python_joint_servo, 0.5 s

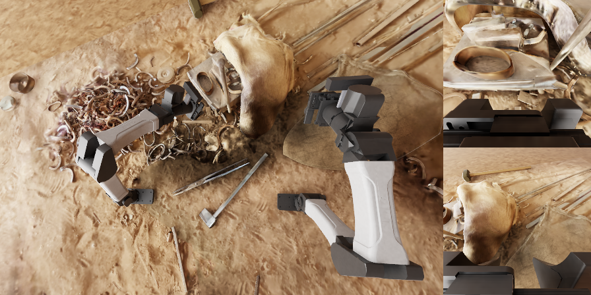R joints 1 71 71 -42 0 -1, 330 -382 209, 73 1 -69, 2 -100 1, 74. L joints -34 122 83 -8 13 13, 419 76 10, 43 -55 -72, -79 -62 0, 40. Camera 119 -126 794, 15 11 -98, 2 -99 -11
right.servo_j([0.012, 1.246, 1.231, -0.740, -0.004, -0.015])
right.gripper.move(0.074)
left.servo_j([-0.586, 2.134, 1.448, -0.140, 0.227, 0.235])
left.gripper.move(0.040)

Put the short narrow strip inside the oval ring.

left.servo_j([-0.579, 2.153, 1.399, -0.086, 0.242, 0.242])
